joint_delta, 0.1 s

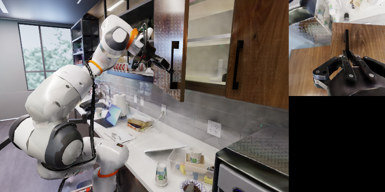R joints 38 -70 -10 -127 -49 97 38, 310 -83 740, 76 -26 -60, 32 95 -2, 11. Camera -175 -700 786, 48 85 -21, 87 -49 0

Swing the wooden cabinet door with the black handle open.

R476471575492526452545489
